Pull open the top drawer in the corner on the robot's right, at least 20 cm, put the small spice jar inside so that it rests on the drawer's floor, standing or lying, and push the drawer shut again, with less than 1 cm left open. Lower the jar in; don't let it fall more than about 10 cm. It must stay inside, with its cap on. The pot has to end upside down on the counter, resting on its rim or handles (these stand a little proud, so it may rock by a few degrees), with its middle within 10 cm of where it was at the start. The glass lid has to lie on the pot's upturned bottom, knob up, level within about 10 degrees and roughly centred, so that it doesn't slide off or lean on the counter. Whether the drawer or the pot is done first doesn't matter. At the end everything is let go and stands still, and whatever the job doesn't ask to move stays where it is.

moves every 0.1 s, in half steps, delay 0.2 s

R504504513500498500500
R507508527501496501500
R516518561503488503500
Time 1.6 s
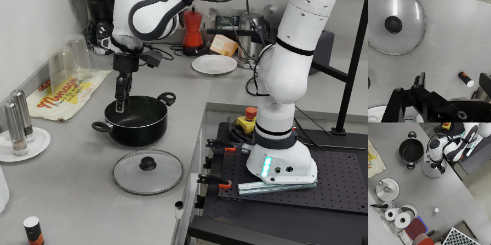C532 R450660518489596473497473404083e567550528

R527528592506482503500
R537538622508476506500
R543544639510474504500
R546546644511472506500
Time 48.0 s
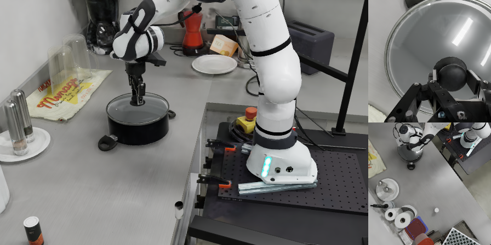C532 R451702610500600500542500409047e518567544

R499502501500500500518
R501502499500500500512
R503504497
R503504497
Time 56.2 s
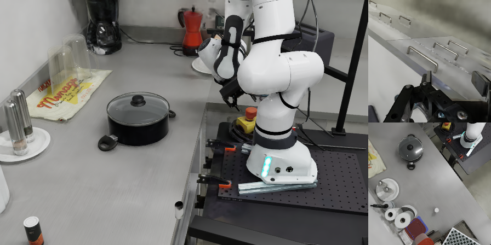C532 R564726640557582505419557484064e550572580

R551566517508508500486
R542558517508506500495
R545568523508508500500
R548572528511508500500
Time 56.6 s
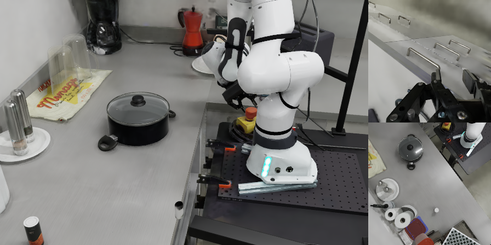C532 R569730640556582506419557487038e551575583

R537558528508506500500
R545566528510506499500
R548570531511508500500
R541558530510506499500
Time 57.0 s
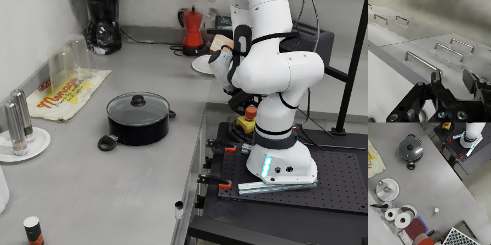C532 R575739641556583507418556492039e551581588

R545566531510504499500
R548570534511504497500
R538556530510502496500
R533550530508496489500
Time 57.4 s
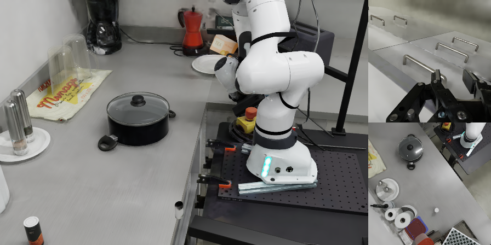C532 R581747643556582509417556497039e551588593

R527542532508488483500
R518532535510482479500
R514522534510480476500
R514516534511480475500
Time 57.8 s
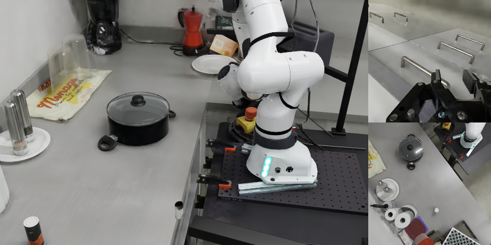C532 R585754645558580513419559497039e549595597

R514510537513480473500
R520506540515482473500
R521506541517484475500
R523506542520486477500
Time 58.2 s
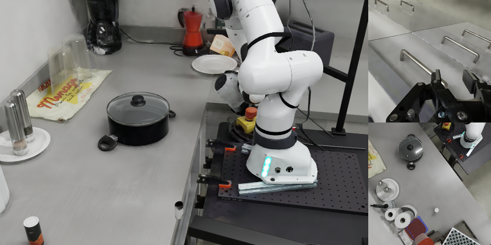C532 R586757647563575521425566491039e544600598

R524506544523488480500
R523506542523488483500
R521504541521490484500
R518502538518492487500
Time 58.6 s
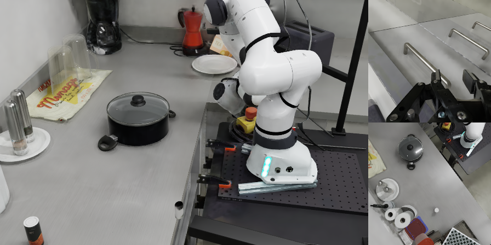C532 R588758649567568530431572492039e539604598

R517500537518494487500
R516500538520494489500
R514498534516494490500
R511498531514494491500
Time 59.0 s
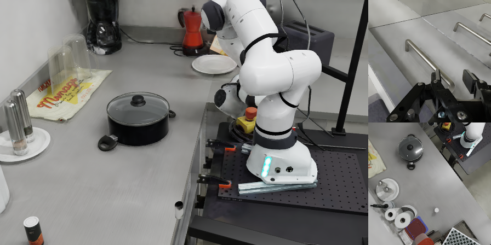C532 R590759652568564536433574495039e537608599

R510498530513494490500
R509494528511494491500
R506494525508496491500
R504494524508496491500
